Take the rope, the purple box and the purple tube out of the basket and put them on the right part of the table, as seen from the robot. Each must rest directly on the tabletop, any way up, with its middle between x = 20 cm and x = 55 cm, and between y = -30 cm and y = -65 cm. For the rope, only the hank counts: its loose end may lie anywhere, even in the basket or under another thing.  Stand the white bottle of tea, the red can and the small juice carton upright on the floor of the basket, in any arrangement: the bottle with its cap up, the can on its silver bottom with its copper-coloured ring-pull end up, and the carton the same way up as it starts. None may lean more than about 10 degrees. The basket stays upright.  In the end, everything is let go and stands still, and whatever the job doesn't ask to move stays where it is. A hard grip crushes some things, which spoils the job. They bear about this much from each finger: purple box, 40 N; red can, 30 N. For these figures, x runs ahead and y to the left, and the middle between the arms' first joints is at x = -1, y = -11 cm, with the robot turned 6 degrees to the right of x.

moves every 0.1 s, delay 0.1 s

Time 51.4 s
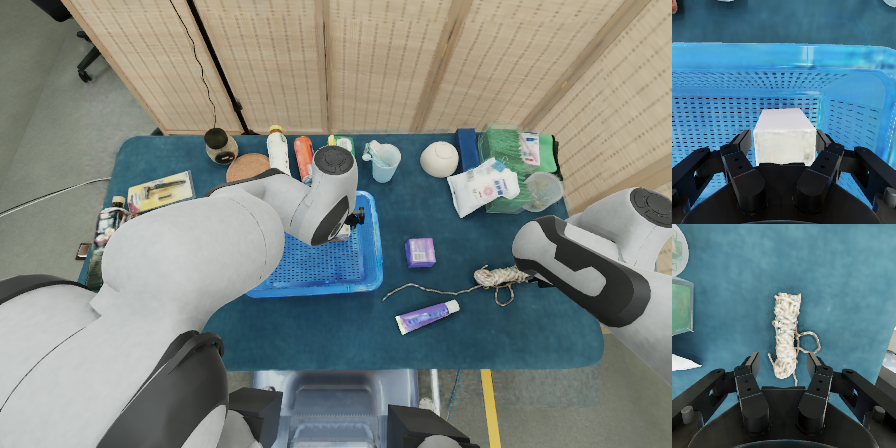C569 R616688291500600499511499401059e572555208 L503701321501600500600500506073e456567240

R482487513495508508525 L498463502
R483486514495508508515 L495464505
R484488512495508508506 L494469508
R480486514495509509500 L490474514500499500495
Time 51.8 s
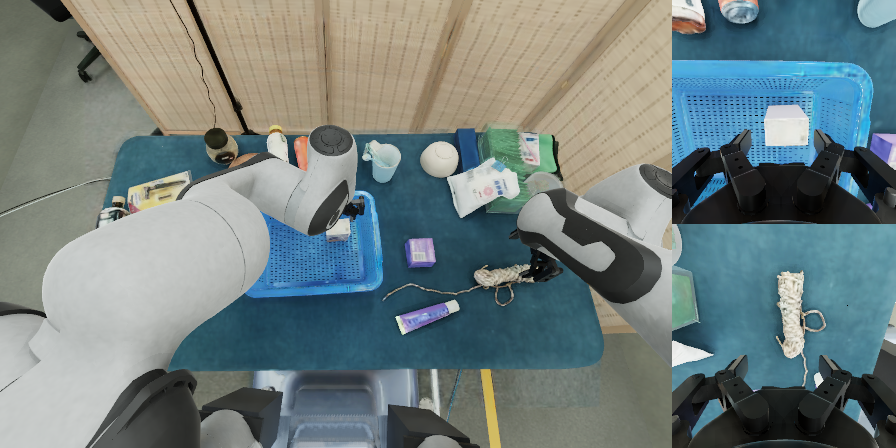C569 R609683296489599494500494400085e571556210 L501687323501600500600500506073e453562235

R477483517494510510500 L486476519500499501495
R484488512496507507500 L488487515
R485488511495507507500 L487493516499499500500
R480486512494511510500 L486496520
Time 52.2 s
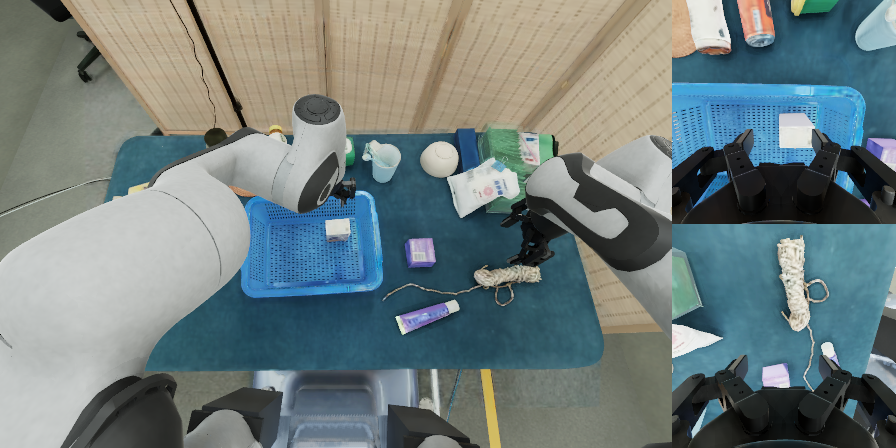C569 R601678301476597490489487401085e572558214 L496679329500600500600500507068e451561234

R474480520493512512500 L479497529
R475480521493511511500 L479499530500499500500
R475482517493511511500 L483502527500498500500
R475481517493512512500 L482501527
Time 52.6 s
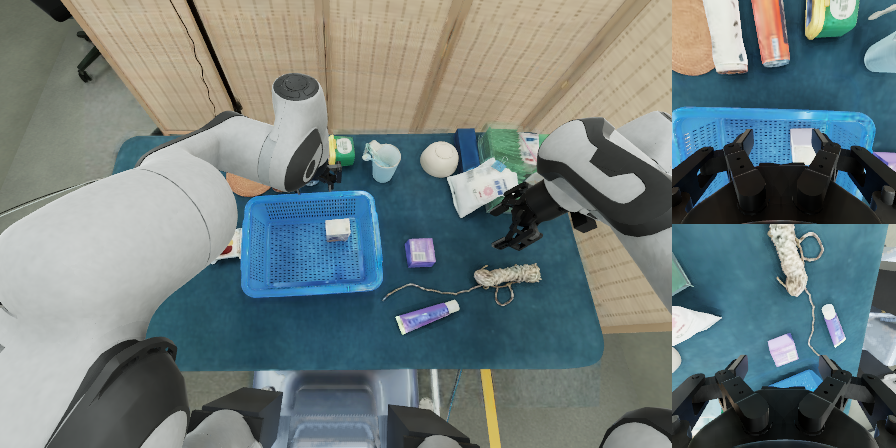C569 R591671309459590487475475406085e573560218 L488678339500600500600500509068e449564238

R476480517493512512500 L480500527
R476481518493511511500 L480500528500499501500
R475482519493511511500 L481502528
R475481518493512511500 L481501528500499500500
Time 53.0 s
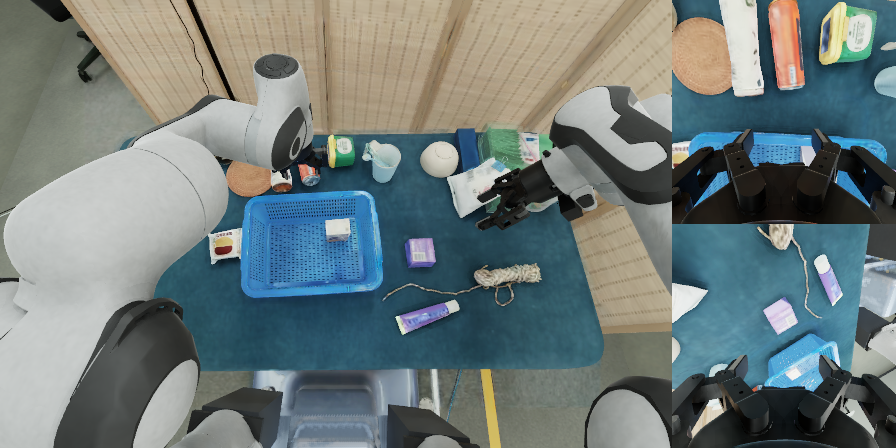C569 R580663316442581488465462415085e574563223 L480678350500600500599500510068e448568244

R477480518493512512500 L479501528500498500500
R476480517493511512500 L480500528
R475480518493511511500 L482501528
R475481518493511511500 L482501528499499500500
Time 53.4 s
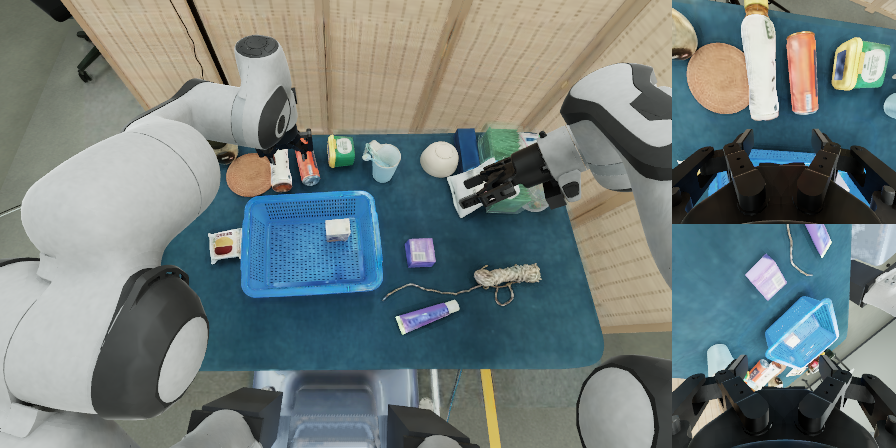C569 R570656324428568492458447426085e575565226 L471678362500600500599500512068e447574251

R475480517494512511500 L480504527
R476481517493512512500 L480507527500498500500
R476481518493511511500 L483515525
R475481518493511511500 L485520523
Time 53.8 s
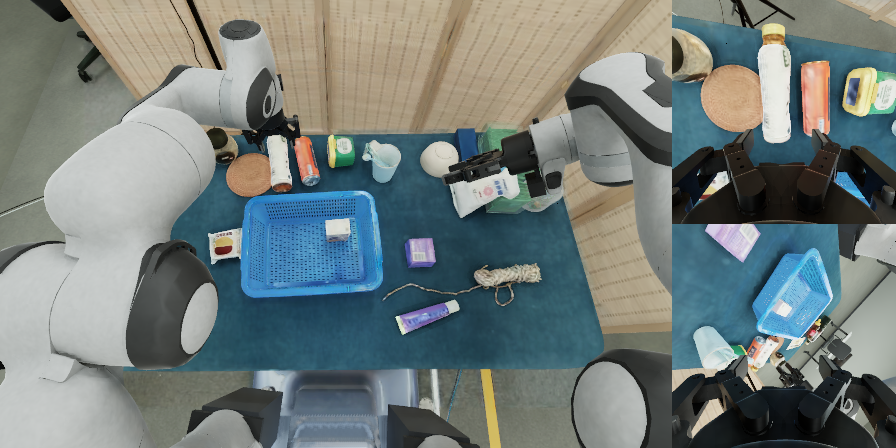C569 R559648331417555500456434439085e575566227 L463680372500600500599500514068e445582258

R475480518494512511500 L489527517
R477482516494511511500 L493528512
R485489509496506507500 L497518506
R488490508497505505500 L499513504
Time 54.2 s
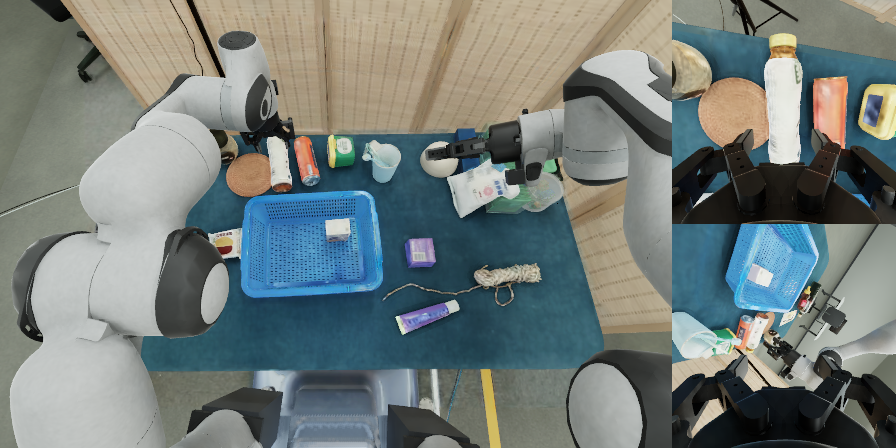C569 R550641339410542510459423452085e574566228 L458690378500600499599500515068e444591264

R489489509496506505500 L499512502
R486489508497506506500 L500516502
R488491505497505504500 L500515503
R494494503498503502500 L500507502
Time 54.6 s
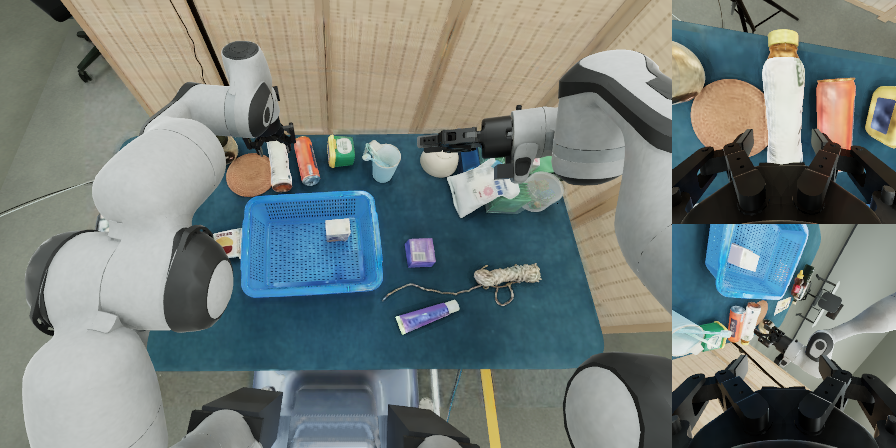C569 R545638343408536515461418459085e574566228 L458695378500600499599500515068e444593266

R496495502499502502500
R495495503498502503500
R494495503498503503500
R494495503499502502500
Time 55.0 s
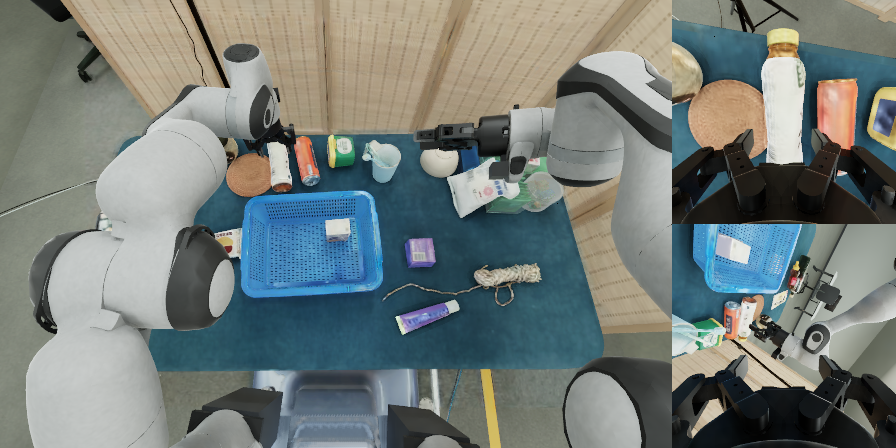C569 R543636344407533518463415462085e573566227 L458696379500600500599500515068e444594266

R494494503499502502500
R494494502498502502500
R496496501
R498498499
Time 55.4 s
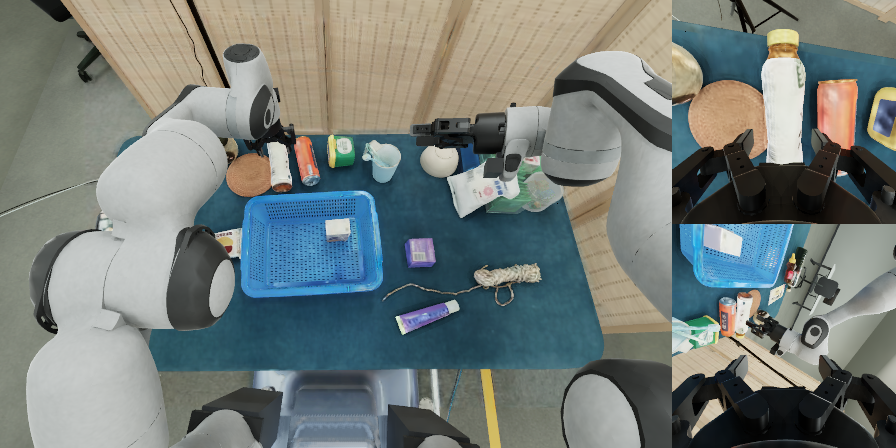C569 R541634346407530521464414464085e573566227 L458696379500600500599500515068e444594266

R499498499
R499498499
R499498499
R500500499
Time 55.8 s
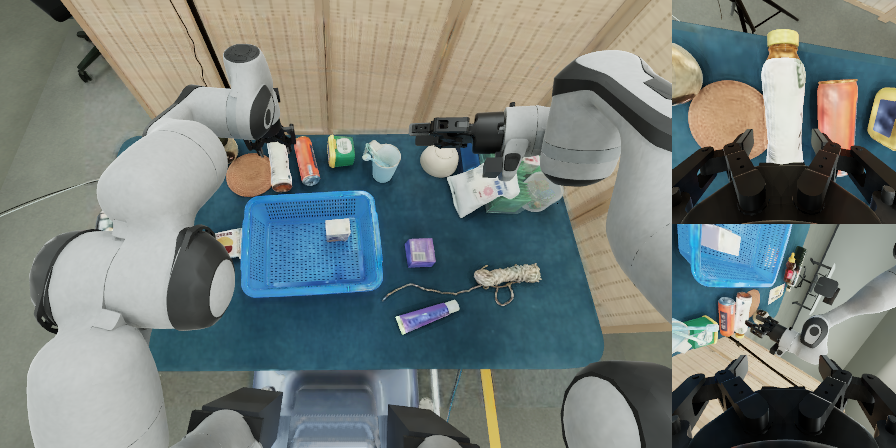C569 R541634346407530521464414465085e572565227 L458696379500600500599500515068e444594266

hold
hold
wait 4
L499510502500499500500
L499521504
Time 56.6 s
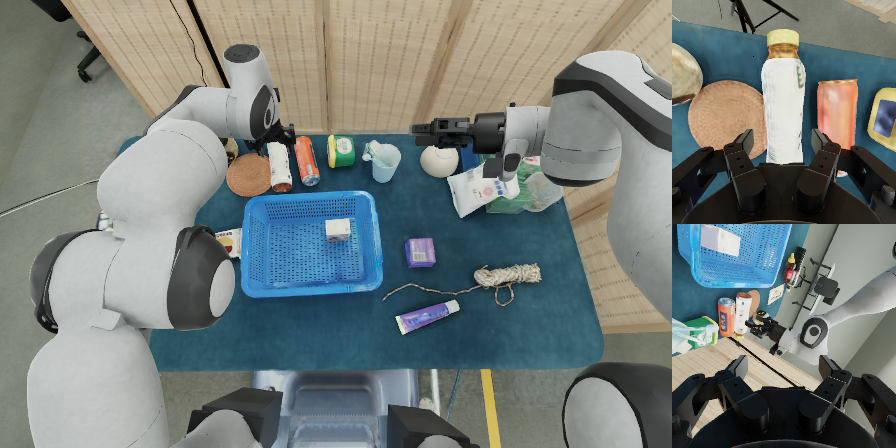C569 R541634345407530521464414465085e573565227 L458697379500600500599500515068e444595266

L499518504
L500514502
L500509500
L500514499
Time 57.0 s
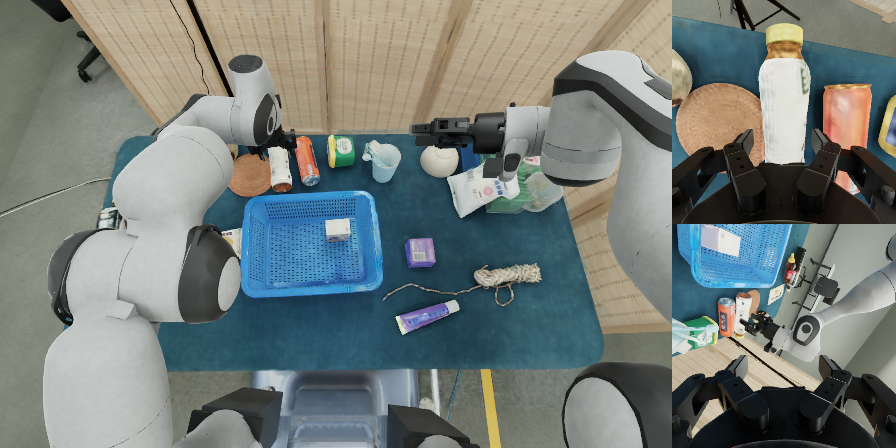C569 R541634345407530520464414465085e573565227 L458704380500600500599500516068e445599268

L500512500
L500507500
L500504500
L500507500
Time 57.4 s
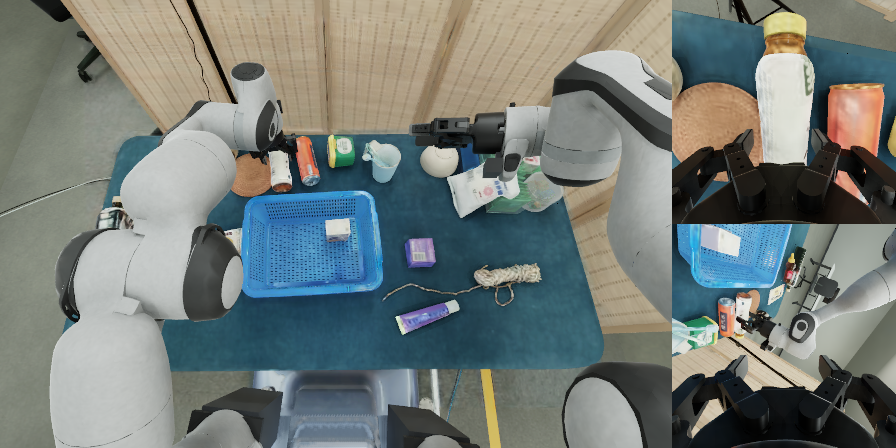C569 R541634345407530520464414465085e573565227 L458708380500600500599500516068e445601269

L500508500
L500507501
L500505500
L501504500500500500460
